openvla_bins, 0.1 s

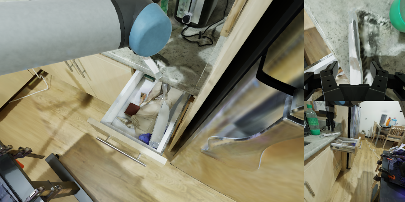R -27 -191 582, -7 36 93, 85 -46 25, 58. Camera 640, 0 -45 -89

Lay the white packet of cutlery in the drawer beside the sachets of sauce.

129 130 130 128 127 127 159
